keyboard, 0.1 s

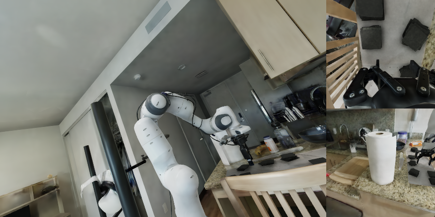R 420 296 805, 1 100 2, 57 -2 82, 75. Camera 346, 9 -22 97, 93 38 0

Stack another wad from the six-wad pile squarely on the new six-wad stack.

> d10 f1 w1 x1
